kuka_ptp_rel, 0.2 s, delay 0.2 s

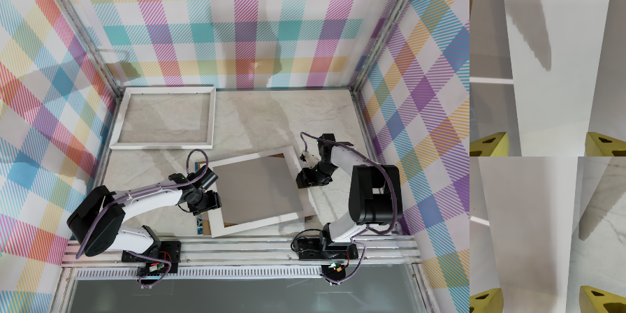R joints 0 90 48 -50 -16 -13, 232 -264 29, -4 27 -96, 21 -94 -27, 45. L joints -47 79 38 -35 8 -60, 151 105 28, 4 -26 -96, 19 -94 27, 47. Camera -160 -3 951, 50 1 -87, -1 -100 -2

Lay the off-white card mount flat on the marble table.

R: PTP_REL {A1 -0.10, A2 0.15, A3 0.15, A4 0.03, A5 0.01, A6 -0.08}
R: GRIP(44.6)
L: PTP_REL {A1 0.00, A2 0.04, A3 -0.03, A4 0.00, A5 0.00, A6 0.06}
L: GRIP(47.2)
